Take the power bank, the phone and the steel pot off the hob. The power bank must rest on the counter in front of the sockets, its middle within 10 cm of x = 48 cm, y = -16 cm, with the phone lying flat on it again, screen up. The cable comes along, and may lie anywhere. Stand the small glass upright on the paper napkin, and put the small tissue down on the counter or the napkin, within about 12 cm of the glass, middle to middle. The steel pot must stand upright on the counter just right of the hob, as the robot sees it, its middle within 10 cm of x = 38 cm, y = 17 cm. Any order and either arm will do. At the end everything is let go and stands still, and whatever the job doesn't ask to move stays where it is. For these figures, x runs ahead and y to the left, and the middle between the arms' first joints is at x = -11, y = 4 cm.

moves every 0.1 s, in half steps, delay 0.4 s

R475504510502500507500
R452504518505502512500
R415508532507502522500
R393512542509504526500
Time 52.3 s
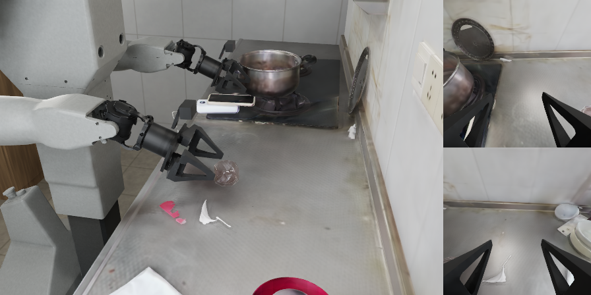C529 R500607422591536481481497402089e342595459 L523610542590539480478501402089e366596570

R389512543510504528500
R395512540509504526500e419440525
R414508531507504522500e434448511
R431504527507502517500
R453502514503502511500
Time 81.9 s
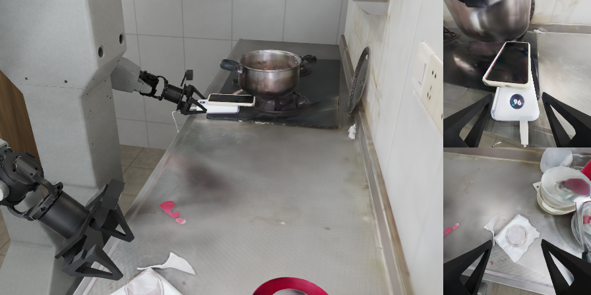C529 R460624376570571498497500400089e319562402 L490647586593538500500500400089e341580571

L506502502
hold
hold
hold
hold
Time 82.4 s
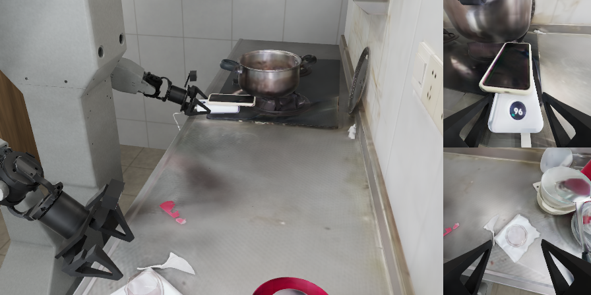C529 R460624376570571498497500400089e319562402 L493647586593537500500500400089e344582572

hold
hold
hold
hold
hold
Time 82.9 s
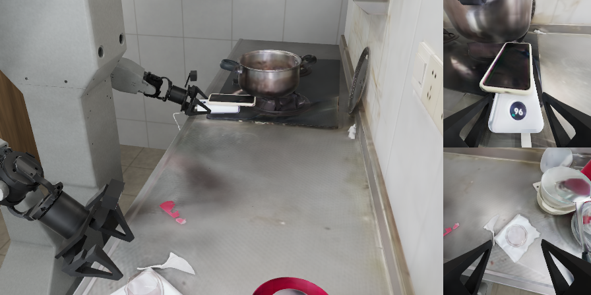C529 R460624376570571498497500400089e319562402 L493647586593537500500500400089e344582572

L500500500500500500460
L500500500500500500460
L500500500500500500460
L499500499500500500460
L499500499500500500460
L499500499500500500460
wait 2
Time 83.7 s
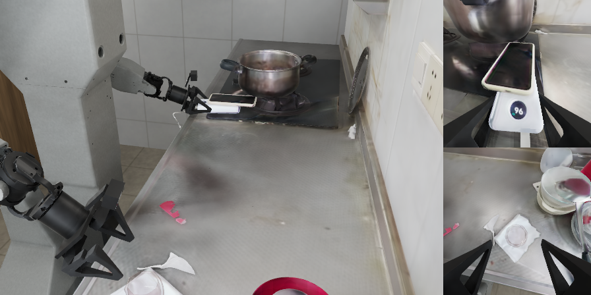C529 R460624376570571498497500400089e319562402 L493647587593537501501500400069e344582572

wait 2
L498494493
L499488486
L497488470
L494488455
L495490445
L497490444e490492499
L499486443498504496490e492492509
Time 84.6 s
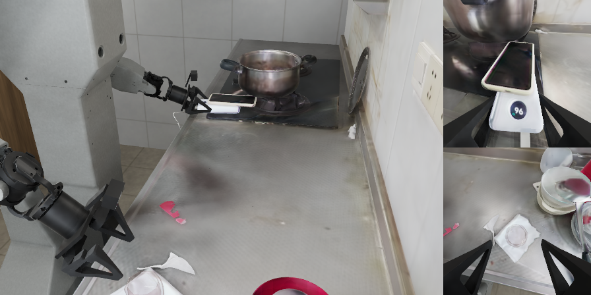C529 R460624376570571498497500400089e319562402 L493647586592538502502501400069e344582572

L501482439500508497490
L507474434500512497490
L513470426498512496490
L521470419500516494490
L528466420498518493490e516510527
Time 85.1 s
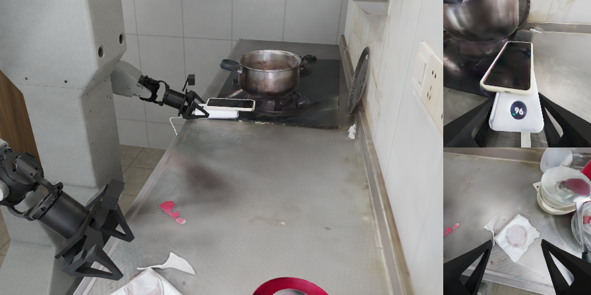C529 R460624376570571498497500400089e319562402 L491647575592539501501500400069e342581570

L534460444499512489490e519510533
L538458448501514487490
L540460442499514489490
L540462440499514489490
L541462430498518487490
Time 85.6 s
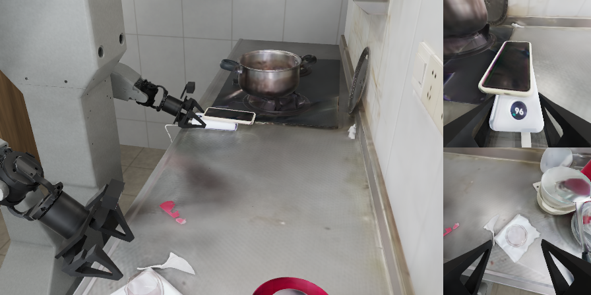C529 R460624376570571498497500400089e319562402 L491648554590543488487499401069e343581571

L542462428498518487490
L540464437499514489490
L541462435498514487490
L542460428497518489490
L538462433497516489490
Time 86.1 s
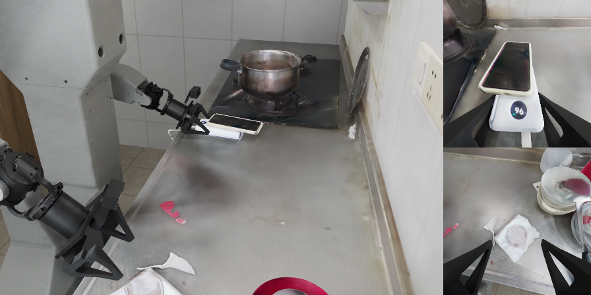C529 R460624376570571498497500400089e319562402 L495648542588543478476499403069e348585574

L541460435498516487490
L543462431498516487490
L540462434497516489490
L541458430495516488490
L541460427495516488490
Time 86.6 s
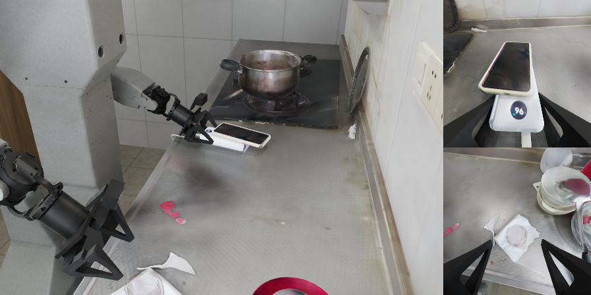C529 R460624376570571498497500400089e319562402 L500648525584543466463500407069e356590574

L538462433497514489490
L540460431497514489490
L542460428495516488490
L538460433494516489490
L540458431494516489490
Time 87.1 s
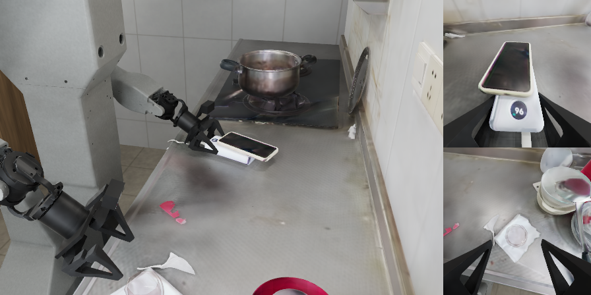C529 R460624376570571498497500400089e319562402 L504648509578543455450499413069e364595573

L542458428495516490490
L540460431495514490490
L540458428494516489490
L538460424494516489490
L535460427494516489490
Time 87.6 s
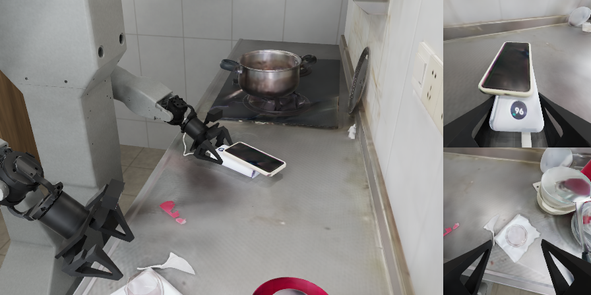C529 R460624376570571498497500400089e319562402 L509648494571543444439499421069e375600571

L537458426494516489490
L539458423492516491490
L538458427492514491490
L538456421492514491490
L536458417492516491490
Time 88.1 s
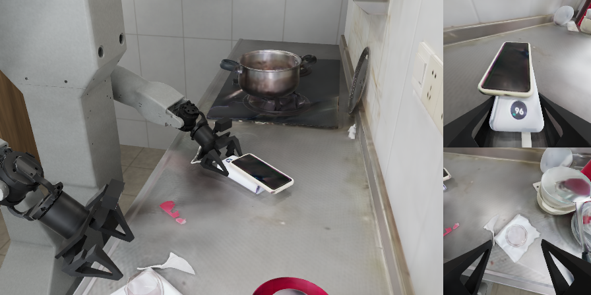C529 R460624376570571498497500400089e319562402 L513648480564543436429500430069e386603568

L534458423491516492490
L536456423491516492490
L538458421494516492490
L536456423494514492490
L535456419491514492490
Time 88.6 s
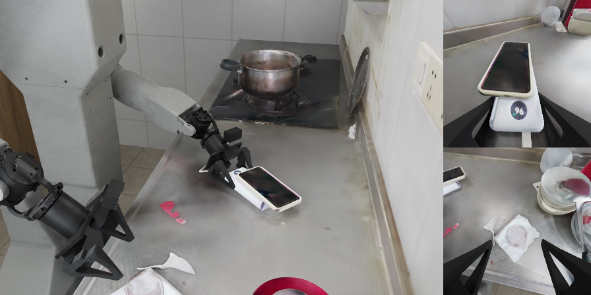C529 R460624376570571498497500400089e319562402 L517648465555543428420500440069e398606563

L533456414491516492490
L531456420491516492490e569496470
L532458422491518492490e573494472
L533462430491516492490
L532464437491514492490
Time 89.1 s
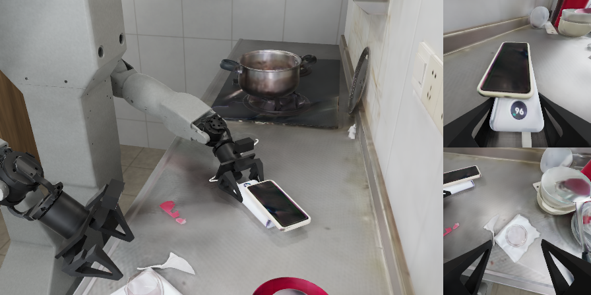C529 R460624376570571498497500400089e319562402 L522648450545543422413500450068e411607556

L528464445491510495490
L519462461491508495490
L514472469491504495490e527496494
L508480475491502495490e521496497
L509484478493502493490
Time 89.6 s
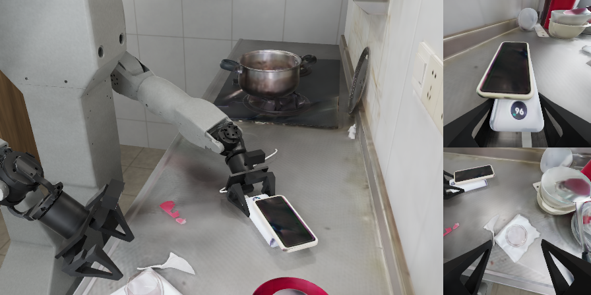C529 R460624376570571498497500400089e319562402 L527649435534542416407500463068e425606550

L512486484494500495490
L512490484496500496490
L509494484
L508496485
L505498488e516498503
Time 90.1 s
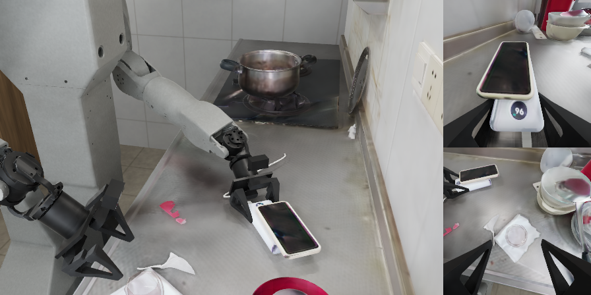C529 R460624376570571498497500400089e319562402 L528649432532540414406500465068e429605548

L504498490e514498505
L502496494
L501494499
L501494499
L501494499
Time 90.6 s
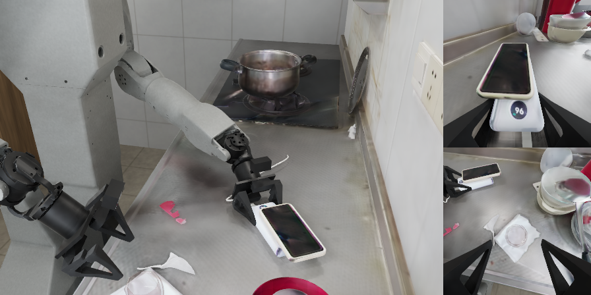C529 R460624376570571498497500400089e319562402 L529649429533538414407500464068e431604546

L501496499
L501496499
L501496499
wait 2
L500498500499500499523
L500498500499500499523
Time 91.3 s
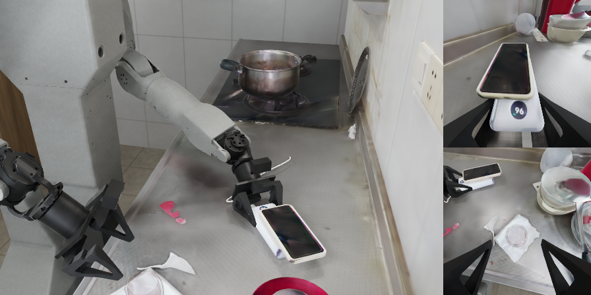C529 R460624376570571498497500400089e319562402 L529649428533538414406501465068e432604547

L500500500500500500521
L499506501
hold
hold
hold
hold
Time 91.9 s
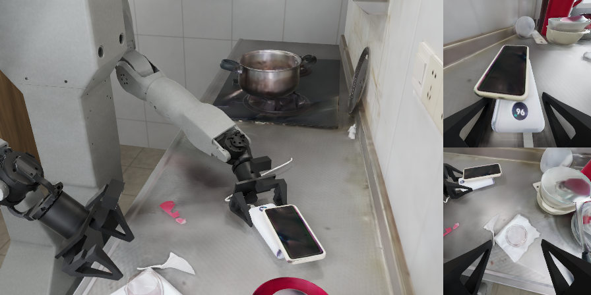C529 R460624376570571498497500400089e319562402 L529648428533536413406501465089e432604547

hold
L494494513
L489488528
L486458543501498501500
L479440551503496503500
L486406549504494504500
L491390546507494504500
L496398571509492505500
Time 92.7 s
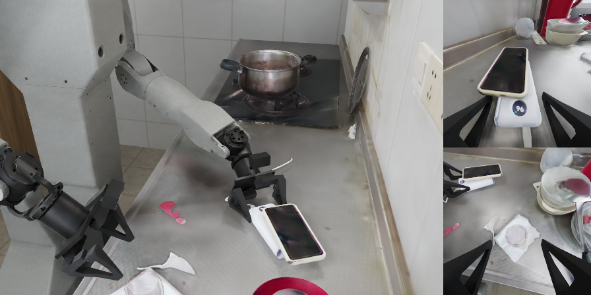C529 R460624376570571498497500400089e319562402 L528646430533537413406501465089e431605549

L500410599509490505500
L505446630512488508500
L498472640516488509500
L497478639515488510500
L497470636512490508500
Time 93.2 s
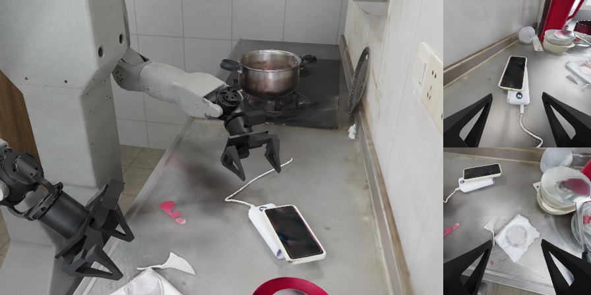C529 R460624376570571498497500400089e319562402 L526620446537544418409499458089e424606563

L501466635512490508500
L501470637515490508500
L500470636515490508500
L498468635515490508500
L498470635513490509500
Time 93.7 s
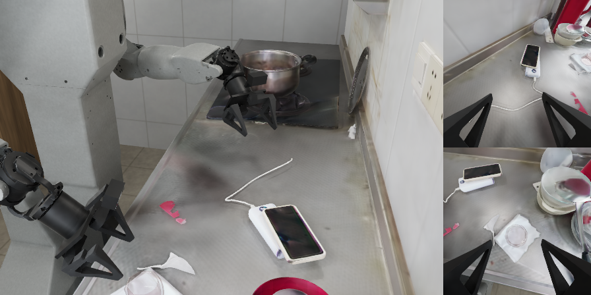C529 R460624376570571498497500400089e319562402 L527613477540556427414497450089e420604580

L498468635513490509500
L500472636515490508500
L496472655518490510500e544352716
L504466694522484511500e533328722
L508462726526482513500e516310720
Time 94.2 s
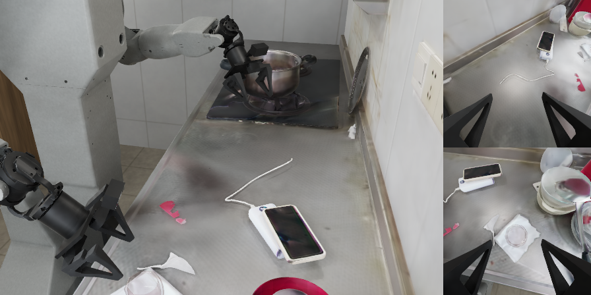C529 R460624376570571498497500400089e319562402 L529605512543566439420496440089e418596603

L506468749526480515500e500294717
L504470763528480517500e488278709
L502472766528480517500e482270692
L503474765528480517500e478266676
L502478745526484515500e481274654
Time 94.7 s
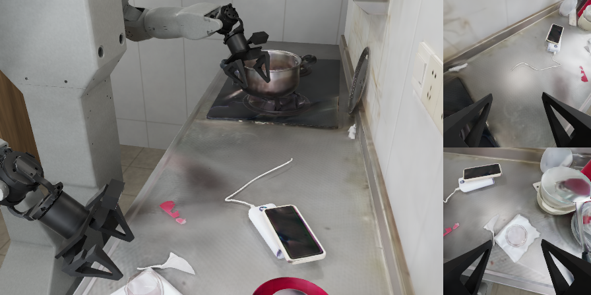C529 R460624376570571498497500400089e319562402 L528603528542571444423496437089e421583624

L500482722525486514500e484288630
L501484686521488513500e494310607
L502486651518490510500e501332586
L501488613513494509500e507364565
L502492579510496506500e510398546
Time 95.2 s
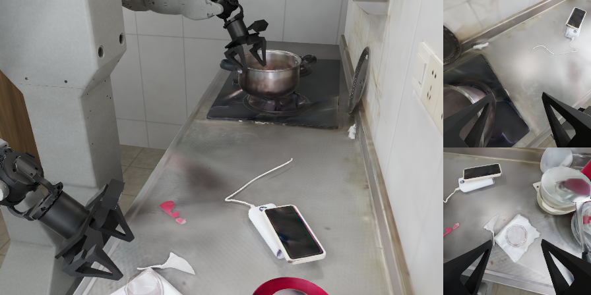C529 R460624376570571498497500400089e319562402 L529601558542579455429498430089e417562645

L502496549507498504500e510430531
L499502526e508462515
L496506507
L497504500
hold
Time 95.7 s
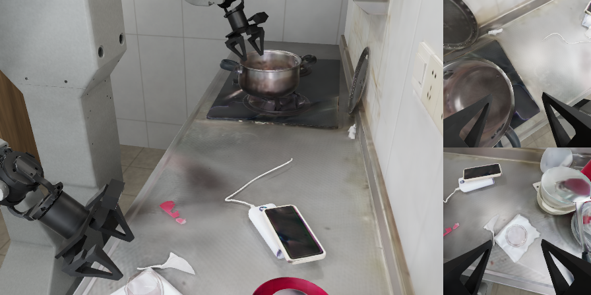C529 R460624376570571498497500400089e319562402 L530598578541583463433500426089e416543656

hold
L497528500500500500465
L497550500500500500465
L496556502501500501478e522476509
L503526503e525464511
L507512504
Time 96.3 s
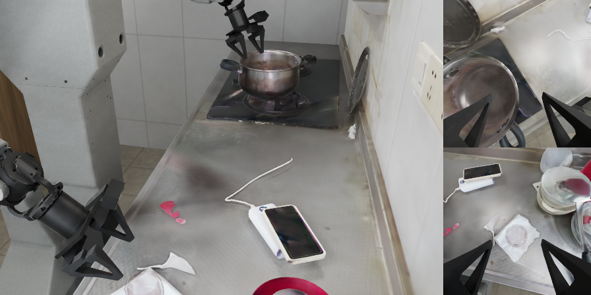C529 R460624376570571498497500400089e319562402 L530599580541584463432501426076e417537658

L507516504
L501524501
L499522501e520478504
L506512502e524472506
L506510502
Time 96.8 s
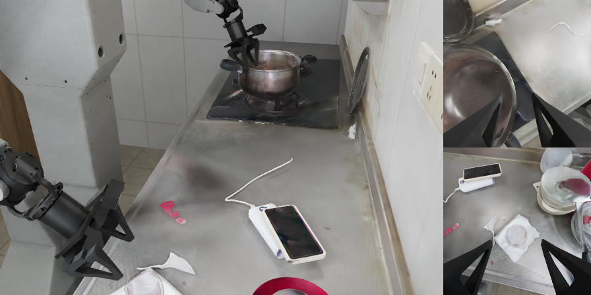C529 R460624376570571498497500400089e319562402 L528609580540584463432500426053e420534659

L504510504
L501512501
L503510500e513490501
L504506501e513490501
L506498502
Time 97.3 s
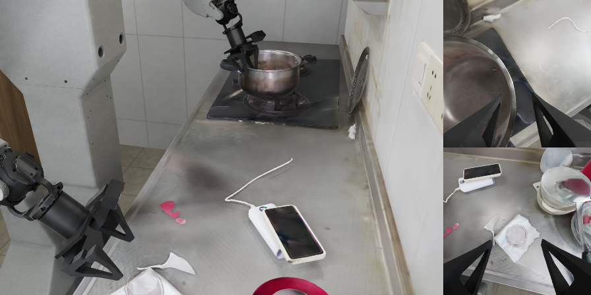C529 R460624376570571498497500400089e319562402 L528614580540584464432500426053e423531659

L509494502
L507494501
L506494500
L504496501
hold
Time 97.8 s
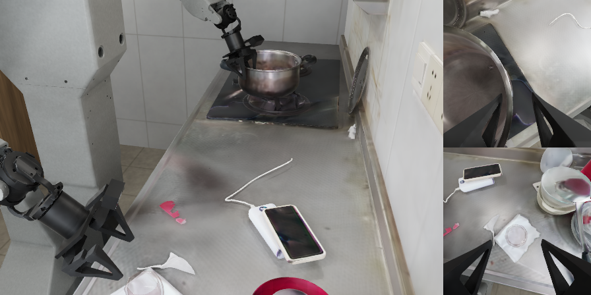C529 R460624376570571498497500400089e319562402 L527617580539585464433499426053e424530660

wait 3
L500500500500500500460
L500500500500500500460
L500500500500500500461
L497500497499502501481
hold
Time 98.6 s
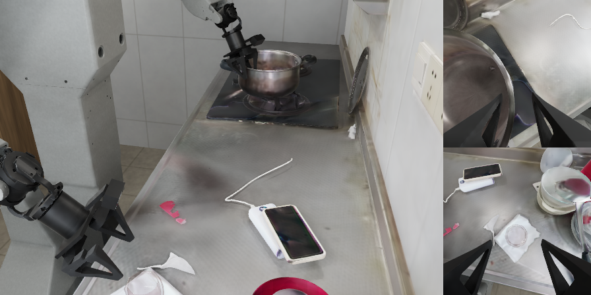C529 R460624376570571498497500400089e319562402 L527617580539584464432500426046e425530660

hold
hold
hold
hold
hold
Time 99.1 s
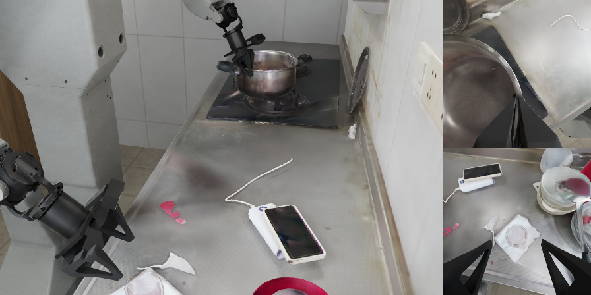C529 R460624376570571498497500400089e319562402 L528616580540584464432500426004e425530660

hold
L500482500
L500462500
L496446480
L493440456
L497450434
L508462424499500492497
L516470428501500490497e550500491
L521468419502500489497e540540482
L521466404502500489497e534572471
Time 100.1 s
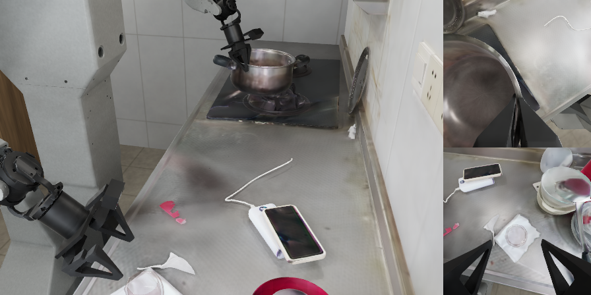C529 R460624376570571498497500400089e319562402 L524610576535586464432496426004e424528660

L516468391499500489497e530590463
L511470373498500490497e533612451
L504472357498500490497e536626441
L504470351498500490497e543626437
L506466342498502490497e548630428
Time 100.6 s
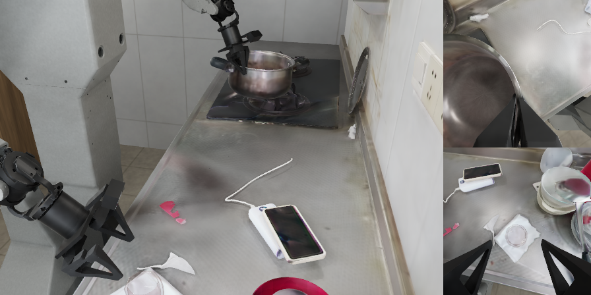C529 R460624376570571498497500400089e319562402 L522610566535587465433498426004e429532658

L507464335498502487497e555632417
L509464361497502489497e556598434
L508464365497504489497e558588434
L506466366497504489497e558588429
L509468369499502489497e556588424
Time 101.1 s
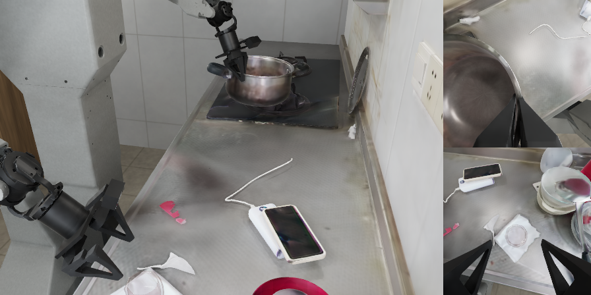C529 R460624376570571498497500400089e319562402 L520611552535587466434497425004e432546652

L511470382497502489497e555576429
L509476385495502490497e551566430
L508482400495500490497
L515486425498498490497
L516498434499498492497e538534451
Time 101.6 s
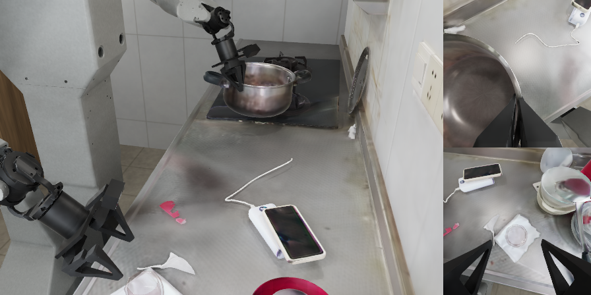C529 R460624376570571498497500400089e319562402 L517612530535587466433498426004e439561641

L509508430500498494497e542526452
L512502433498498493497
L522500434498498487497
L516508428498498490497e537524447
L506516433497498495497e543514455
